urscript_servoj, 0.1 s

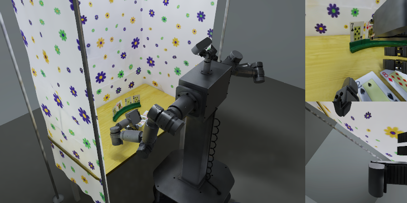R joints -157 40 -64 128 27 75 151, 339 -504 421, 94 -1 -33, -33 -1 -94, 124, tips -60 -29 152, -103 -169 146, -78 -189 142, -6 -90 64. L joints -105 -93 -105 62 -68 -91 -16, 501 134 46, 68 15 -72, 35 -93 14, 76, tips -58 69 138, -72 152 129, -51 180 130, -11 105 33. Camera -549 1265 1280, 49 -67 -56, -81 -59 0
servoj([-2.7356, 0.7030, -1.1206, 2.2258, 0.4658, 1.3093, 2.6339]) # right
rq_move(1) # right
set_thumb([-0.060, -0.029, 0.152]) # right
set_index([-0.103, -0.169, 0.146]) # right
set_middle([-0.078, -0.189, 0.142]) # right
set_ring([-0.006, -0.090, 0.064]) # right
servoj([-1.8322, -1.6297, -1.8350, 1.0775, -1.1850, -1.5936, -0.2719]) # left
rq_move(104) # left
set_thumb([-0.058, 0.069, 0.138]) # left
set_index([-0.072, 0.152, 0.129]) # left
set_middle([-0.051, 0.180, 0.130]) # left
set_ring([-0.011, 0.105, 0.033]) # left

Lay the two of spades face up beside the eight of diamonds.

rq_move(0) # right
set_thumb([-0.060, -0.028, 0.152]) # right
set_middle([-0.079, -0.190, 0.142]) # right
servoj([-1.8302, -1.6304, -1.8351, 1.0841, -1.1847, -1.5938, -0.2756]) # left
rq_move(96) # left
set_ring([-0.011, 0.105, 0.032]) # left
